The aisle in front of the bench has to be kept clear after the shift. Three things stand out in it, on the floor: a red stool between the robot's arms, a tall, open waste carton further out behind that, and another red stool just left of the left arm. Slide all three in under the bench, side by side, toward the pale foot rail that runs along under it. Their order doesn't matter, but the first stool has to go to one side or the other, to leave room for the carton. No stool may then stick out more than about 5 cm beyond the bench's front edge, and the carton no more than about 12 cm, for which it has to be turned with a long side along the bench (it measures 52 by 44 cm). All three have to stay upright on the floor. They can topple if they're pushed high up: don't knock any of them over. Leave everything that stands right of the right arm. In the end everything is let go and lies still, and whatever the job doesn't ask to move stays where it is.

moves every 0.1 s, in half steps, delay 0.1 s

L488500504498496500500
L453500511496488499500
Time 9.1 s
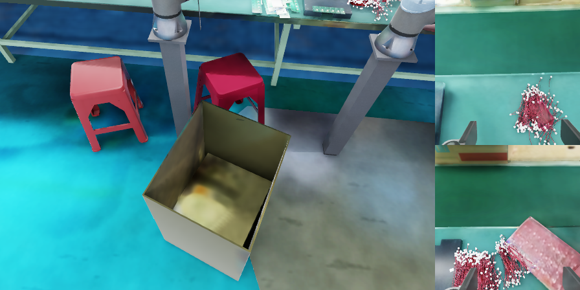C556 R717583596507586550599499487087 L450588627507588546599499486087

L396502523489472496500
L325504532482456490500
L248512529476436487500
L283512522480446489500
L226524504476432485500
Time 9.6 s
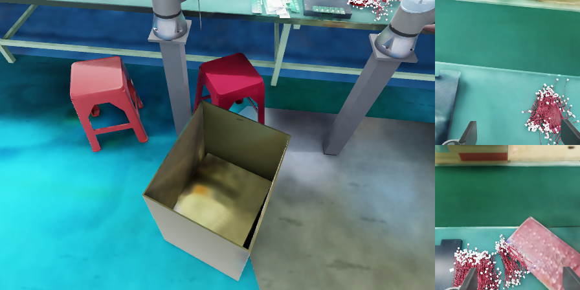C556 R717583596507586550599499487087 L432589630503591541600496502087

L291520496482450488500
L225534471477434483500
L286528471482450486500
L211548433477432481500
L275540440482446486500
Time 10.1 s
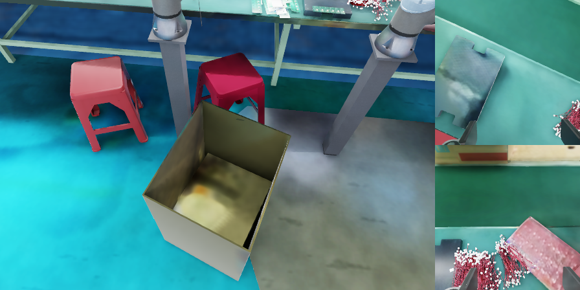C556 R717583596507586550599499487087 L396593629498595531594491533087

L203564392477428481500
L270552406482444484500
L207578347477426479500
L275564373483444482500
L334550399488458488500
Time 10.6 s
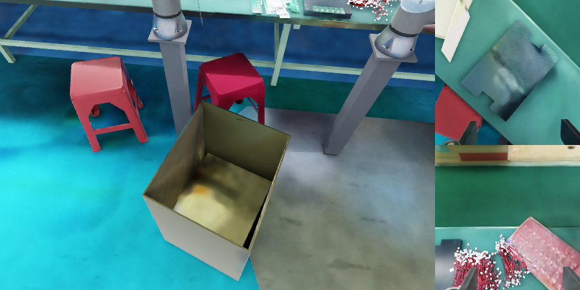C556 R717583596507586550599499487087 L357601616498598520577488563087

L291576341485444482500
L338562370488456486500
L277598288483436478500
L327580325485448482500
L296614251482434476500
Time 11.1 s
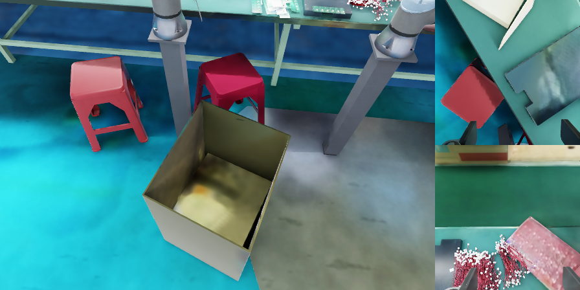C556 R717583596507586550599499487087 L327611594503599513556488582087

L348590300487448482500
L334620237485436478500
L379592295489452483500
L376618243487444480500
L413590303491458483500
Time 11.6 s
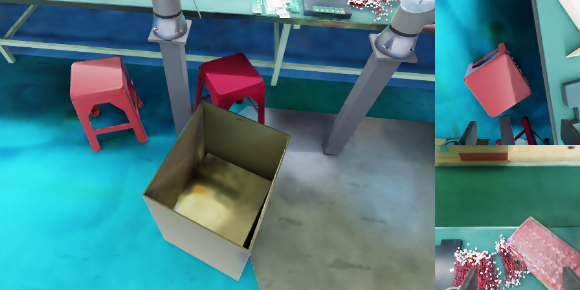C556 R717583596507586550599499487087 L302627561510599507528490595087

L415608266489452481500
L442582323492464485500
L449594301491460483500
L460592308494462485500
L470580335494466487500
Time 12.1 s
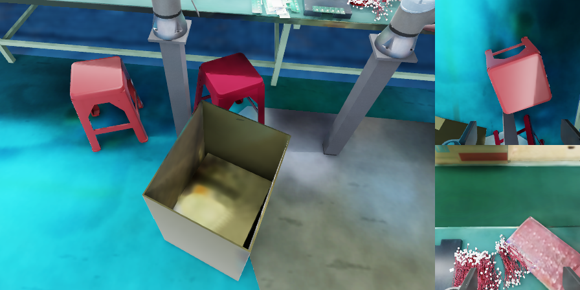C556 R717583596507586550599499487087 L291641530518598505506494600087

L480558380497476490500
L489536425497486494500
L494520460499492496500
L497510480
L499504490
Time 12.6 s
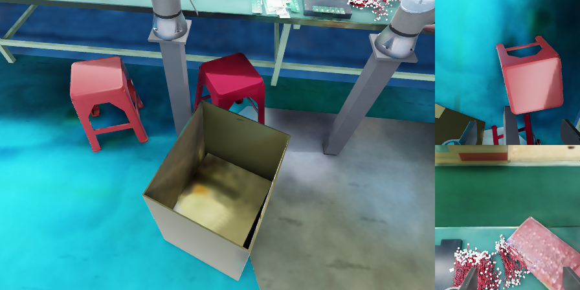C556 R717583596507586550599499487087 L288649513522597506494496600087

L497502496
hold
hold
hold
hold
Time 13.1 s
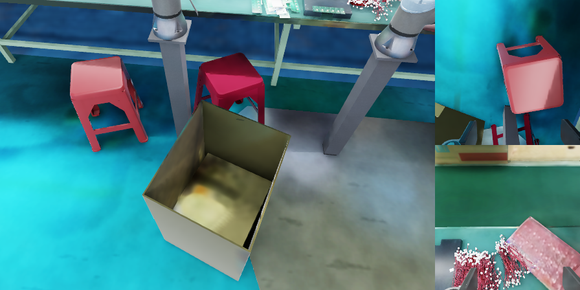C556 R717583596507586550599499487087 L287649512522597506493496600087

hold
L497514494
L487558480504500499500
L475624453510498501500
L466708422518496499500
L474686431518496499500
L477752410524494500500
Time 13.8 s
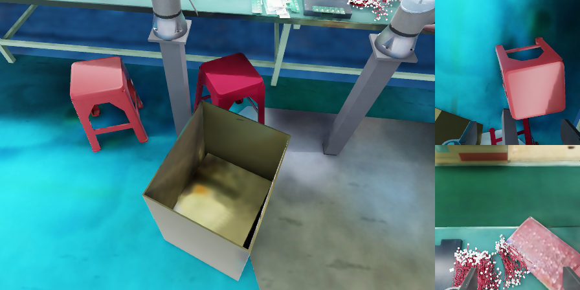C556 R717583596507586550599499487087 L285661508522597509492492599087

L488696431518494499500
L499770411525492502500
L506712432518494501500
L526794413527492504500
L527730435521494503500
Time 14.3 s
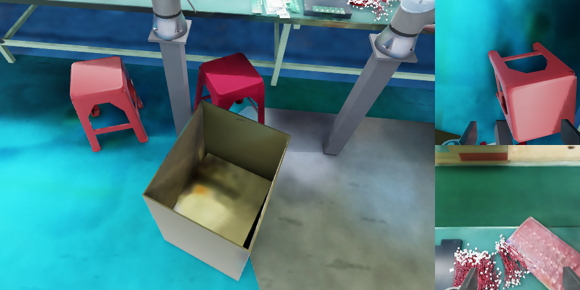C556 R717583596507586550599499487087 L282696496521595521489481598087

L557812423529492506500
L550742444523492505500
L588818441530490510500
L575746459523492507500
L618814465530488512500
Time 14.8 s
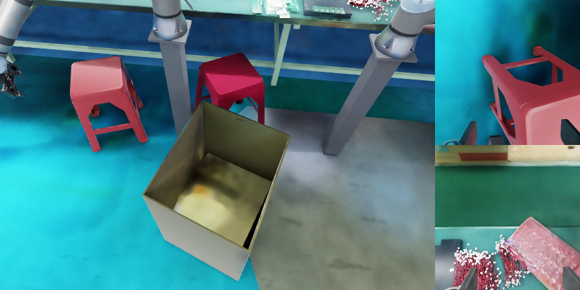C556 R717583596507586550599499487087 L289737485517592534485468594087

L598740480522490509500
L641796496528486514500
L614726504522490511500
L653770526527486516500
L621702527520490513500
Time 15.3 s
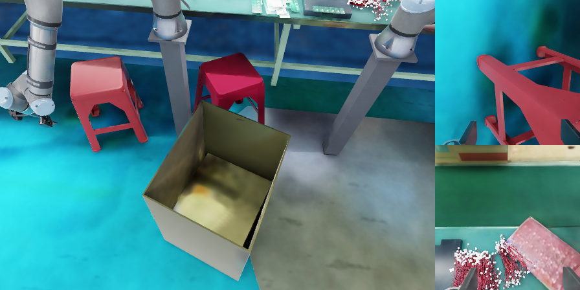C556 R717583596507586550599499487087 L305777482510588547482455588087

L657736554525486519500
L622676547518488516500
L652698575521486519500
L669702603523482521500
L638660589519486517500
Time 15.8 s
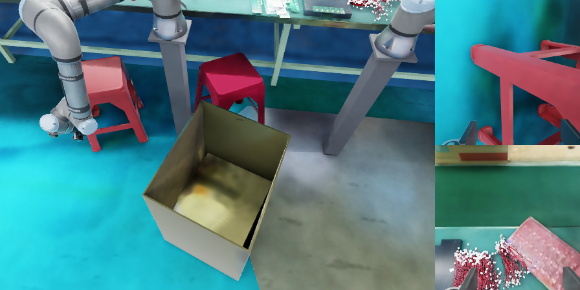C556 R717583596507586550599499487087 L326809488499582557481444581087

L643652608519484519500
L632630614517486520500
L619610612515486518500
L595582595510488515500
L564554567508492511500
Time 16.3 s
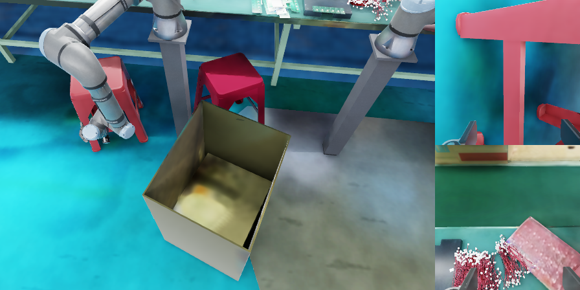C556 R717583596507586550599499487087 L347832504487576564481435573087

L538530541503496508500
L520514523
L510506511
L505502505
L503500504
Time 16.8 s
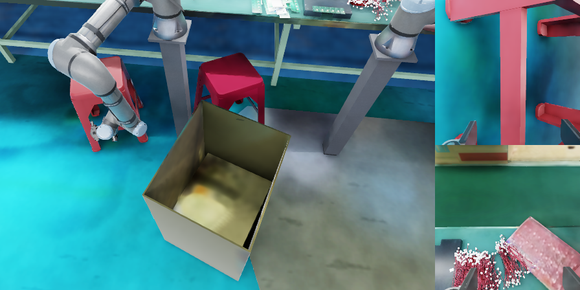C556 R717583596507586550599499487087 L353837510482574565482432571087

hold
hold
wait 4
R493504507500496500500
R469516525500488498500
R433538550499472496500
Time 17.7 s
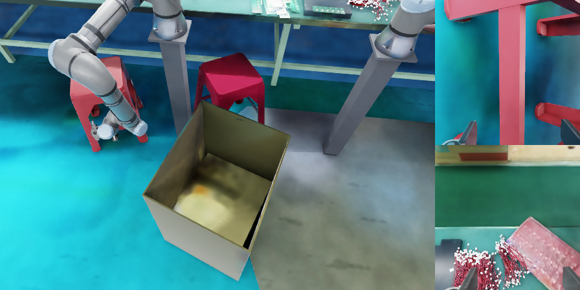C556 R717583596507586550599499487087 L353837511482574565482432571087

R382566578499454492500
R329594600499436490500
R271622608498418486500
R308604585499432490500
R268624572500420488500
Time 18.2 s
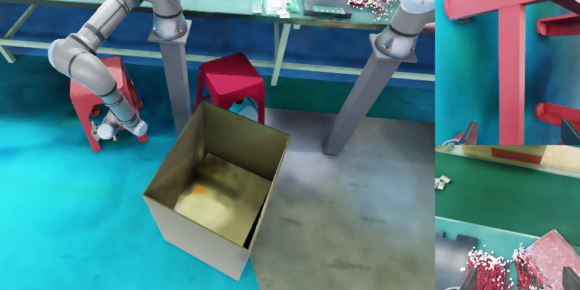C556 R698593608498586550599495512087 L353837511482573565482432571087

R325594546501440490500
R274622533502422488500
R224650508504406485500
R268628500502420488500
R226654465504404487500
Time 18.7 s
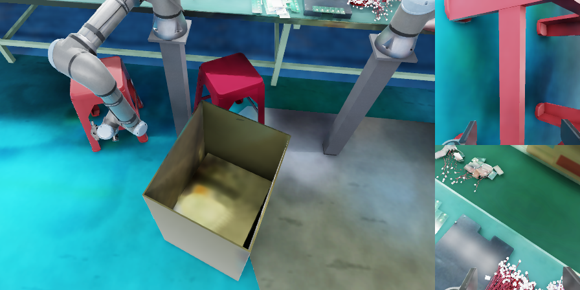C556 R665611616484587547586489549087 L353837511482574565482432571087

R299616463503428490500
R260642424506412489500
R320608433505432491500
R284638390508414489500
R337606407507434491500
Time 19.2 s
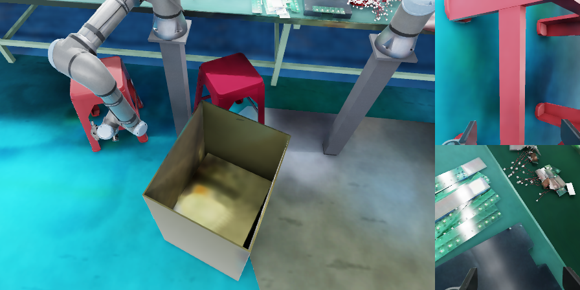C556 R631630609471587539557483580087 L353837511482574565482432571087

R310634360509414491500
R358602387507434493500
R339626340509416493500
R337642297511402492500
R372616329509418493500
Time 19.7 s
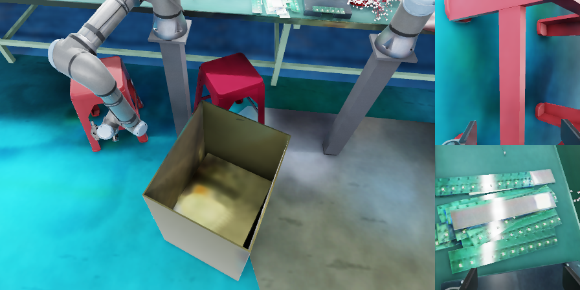C556 R605648591461587529521478595087 L353837510482574565482432571087

R379624297511408492500
R400622282513406494500
R428596325512426496500
R443596314512422496500
R461588318512426496500
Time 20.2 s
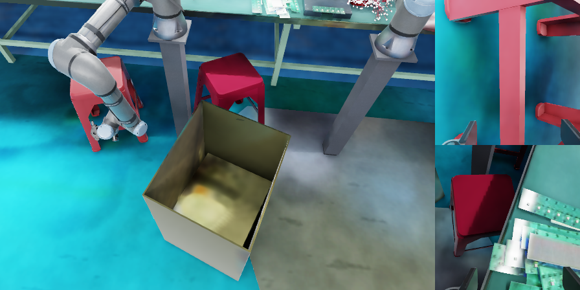C556 R587666562453587514476472593087 L353837510482574565482432571087

R474582324510428499500
R485570343510436499500
R493552380506450499500
R498534419504466499500
R501520453502480500500
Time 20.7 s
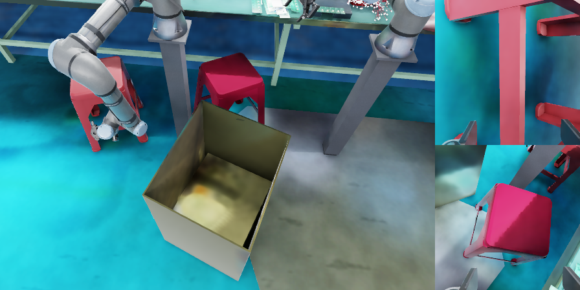C556 R582677538451587502446468578087 L353837510482574565482432571087

R500512476502490500500
R500506488
R501504494
hold
hold
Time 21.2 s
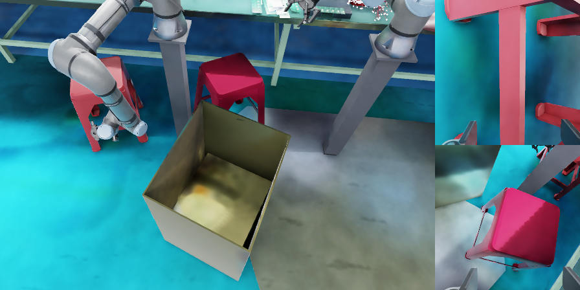C556 R582679534451587500441467574087 L353837510482574565482432571087

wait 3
R496502501
R483510496500502498500
R464522491499504496500
R439538485501506492500
R414558476501510490500
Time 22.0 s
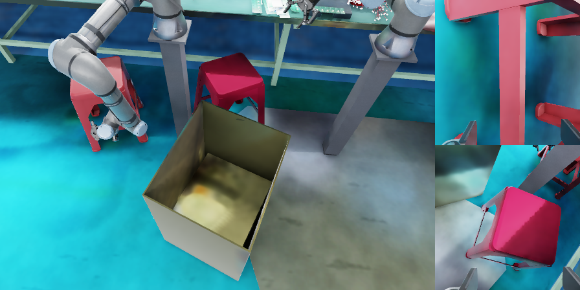C556 R581680533452588500441468574087 L353837510482574565482432571087

R392582465502512488500
R376610453504514485500
R364638441506516483500
R358668430508518483500
R359698418510520482500
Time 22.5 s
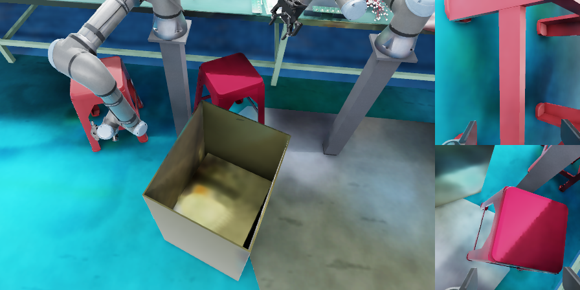C556 R565694528459591505444471577087 L353837510482574565482432571087

R393660435508516487500
R402684427508516487500
R413708420510518488500
R420746411514518488500
R441702426511516490500
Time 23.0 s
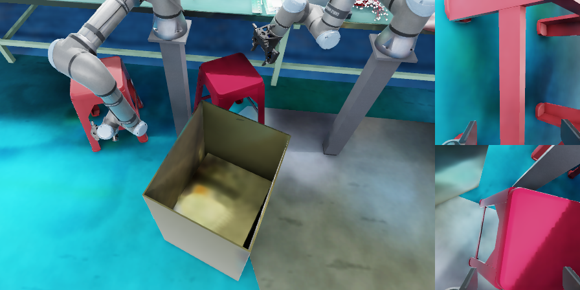C556 R548721517467594512449471581087 L353837510482574565482432571087

R455724424513516492500
R473744425515516494500
R483696442513512494500
R499722439516512496500
R516736443516512496500
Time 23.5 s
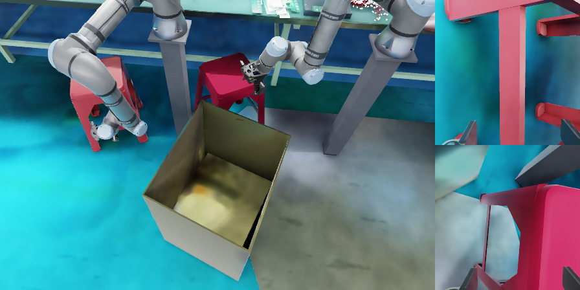C556 R542755506473594521454468583087 L353837510482574565482432571087

R535760446518514497500
R533708461514510500500
R546710469516510500500
R557702477516510502500
R566704484516510502500
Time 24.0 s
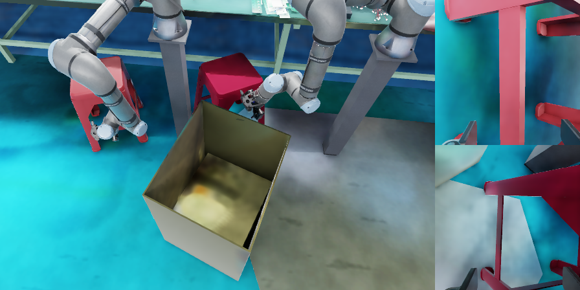C556 R546788499475592531459461582087 L353837510482574565482432571087

R572696492515508504500
R570674498513508504500
R563642503511506504500
R547602505508504503500
R531566504506502501500
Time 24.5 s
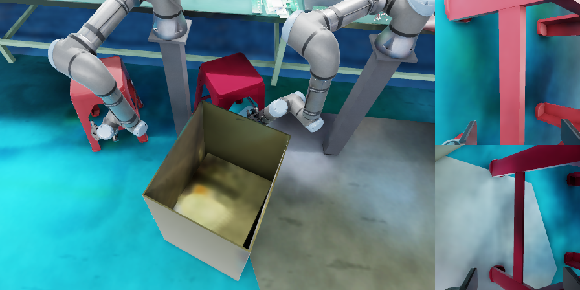C556 R556816497476589539463455581087 L353837510482574565482432571087

R519538503
R508520501
R504510501
R500504500
hold
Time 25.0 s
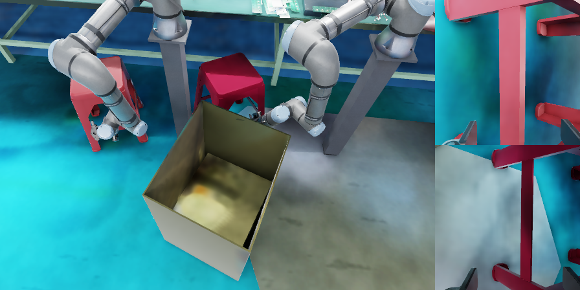C556 R559822498476588541463453580087 L353837510482574565482432571087

hold
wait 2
R490506503500500500479 L498504502500500498479
R480514505500500500479 L497506505498500498479
R473520508500502500479 L493510505498500498479
R467524511502502500490 L491510505496500499490
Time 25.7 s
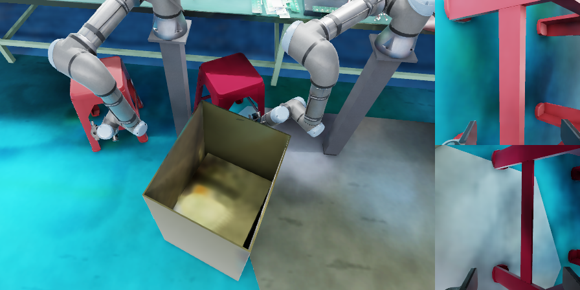C556 R558823498476588541463453580080 L353837511482574565481432571083

R463526511502502502493 L489512506496500499488
R464528513 L489512506494500499500
R467524511 L491510505
R468524513504502499500 L491510505
R468526513 L493510505494500501500
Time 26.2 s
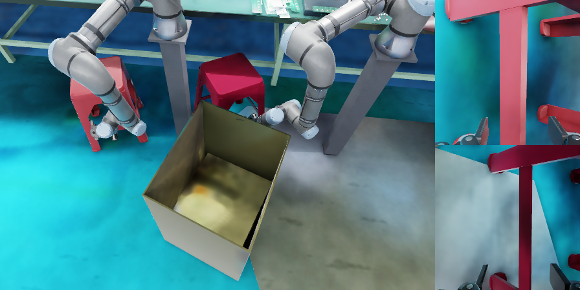C556 R553827499475588542464452580066 L352839512483575564481434573066

R466528513506502499500 L493510505494502501500
R464528515506502501500 L493510505492502501500
R464530515506502501500 L493510505492502499500
R462530516506502501500 L493510505492502499500
R468526513506502501500 L493508505494500499500
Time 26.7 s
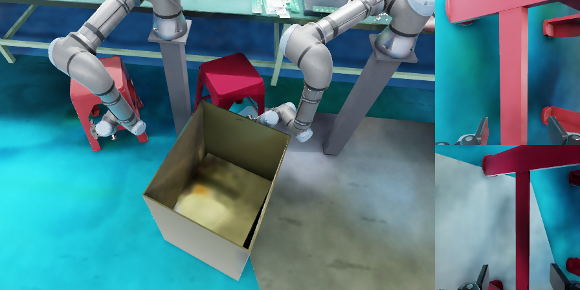C556 R547831501476586544465450579066 L351840513483577561481436575066

R468526515506502501500 L493508505
R470528515506502501500 L493510505494500499500
R470530516506504501500 L493510505494500499500
R468532519506504499500 L493512505494502499500
R468532519506504499500 L493512505494502499500
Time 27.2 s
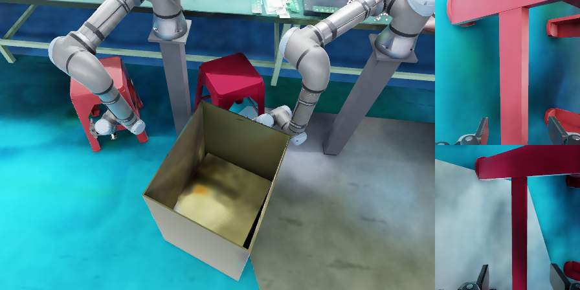C556 R542835503476585547466447578066 L350842514483579559481439577066

R468532519506504499500 L493512505492502499500
R472528516 L493510505494500499500
R474530518 L493512507494500501500
R474532518504502501500 L493512507
R475534520 L493514507496500501500
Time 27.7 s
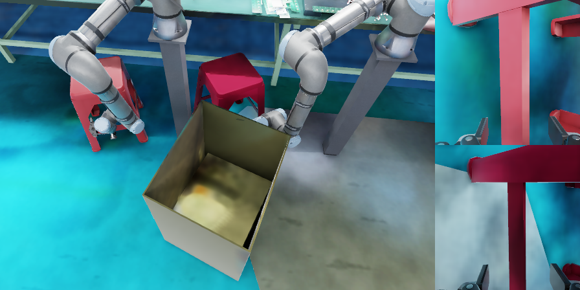C556 R538840505477584550468445577066 L349843515484581557481441579066

R475536522 L493514509
R475536522504502501500 L493514509496500499500
R477534522 L493514509
R479532519 L493514507496502499500
R484524514 L495512505
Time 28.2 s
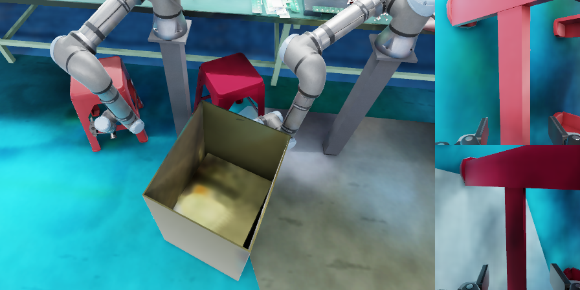C556 R534845508477582552469443576066 L348845516484582555481443580066

R488522514 L495510505
R490520514 L497510505
R490520516 L497510505
R492520515 L497508505
R492520515 L497508505
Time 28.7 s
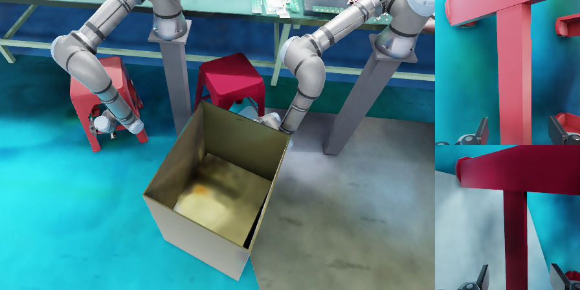C556 R532848510477582552469443576066 L347847517485583554482444580066

R494518513 L497508505
R494518511 L497508505
R494516511 L496506503
R496514511 L496506503
R495512509 L498504502
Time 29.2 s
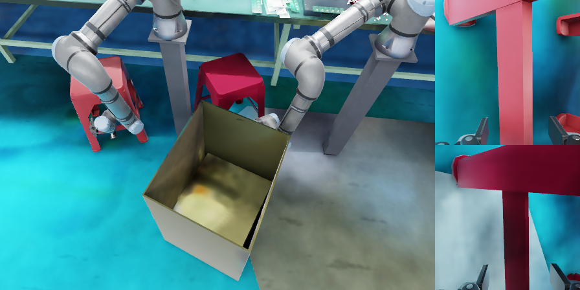C556 R531851512477582552469443576066 L347848518485583554482444581066

R495512509 L498504502
R497510508 L498504502
R497510507 L498504502
R497508507 L498504502
R497508507 L498504500
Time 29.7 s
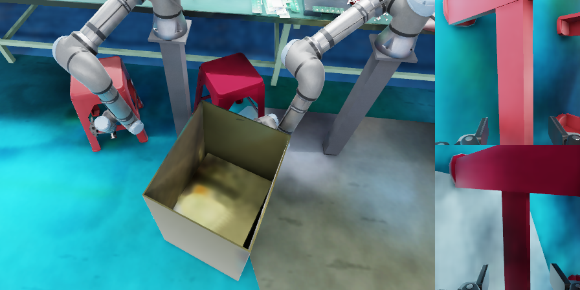C556 R530853513477582552469443576066 L347849518485583554482444581066

R497506507 L496502501
R497506507 L496502501
R497506507 L498502500
R497506507 L498502502
R499508506
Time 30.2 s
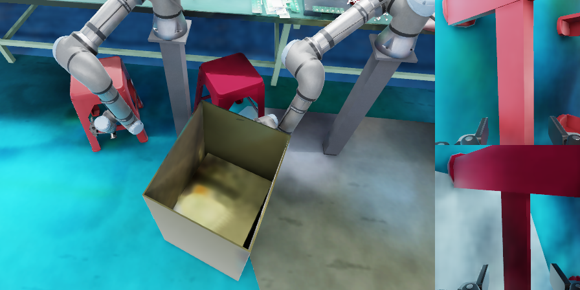C556 R530854514477582552469443576066 L347849518485583554482444581066

R499508504 L498502502
R499508504 L500502502
R499506504 L500502502
R499504504
R499502504
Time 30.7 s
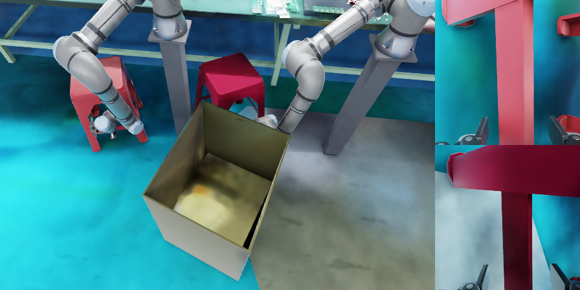C556 R530855514477582552469443576066 L347850519485583554482444581066

hold
hold
hold
hold
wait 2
R500500500502500500460 L500500500498500500460
